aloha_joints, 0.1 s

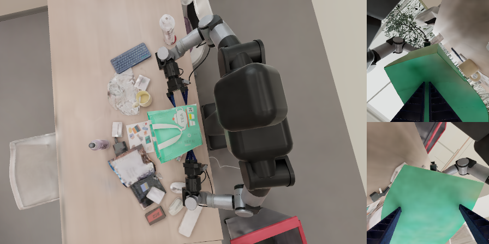R joints -8 -58 22 -86 -137 79 30, 234 -151 174, -12 96 -25, -63 12 76, 100. L joints -6 39 -13 -78 128 90 -28, 223 108 158, -14 -99 -7, 65 -4 -76, 9. Camera 253 41 1094, -2 -10 -100, -98 18 0
[-0.109, 0.688, -0.229, -1.362, 2.226, 1.579, -0.490, 0.08, -0.147, -1.005, 0.386, -1.504, -2.392, 1.384, 0.521, 0.96]

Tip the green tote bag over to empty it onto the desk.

[-0.152, 0.681, -0.257, -1.451, 2.140, 1.535, -0.453, 0.08, -0.163, -1.043, 0.361, -1.514, -2.346, 1.415, 0.429, 0.95]
